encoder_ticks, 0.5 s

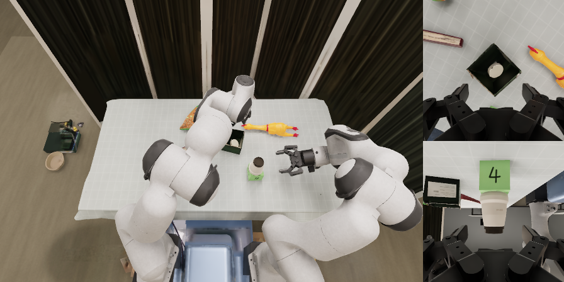R joints -60 27 29 -126 40 95 -15, 412 -278 153, -11 94 -31, -99 -12 0, 85. L joints -53 25 27 -102 -13 124 -102, 568 -64 192, 0 0 -100, 60 -80 0, 85. Camera -83 17 1209, 48 3 -88, 8 -100 1
1368,2357,2379,613,2504,3133,1879,85,1446,2337,2357,889,1895,3458,884,85

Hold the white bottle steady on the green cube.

1367,2357,2379,613,2504,3133,1879,85,1445,2334,2357,886,1895,3458,884,85
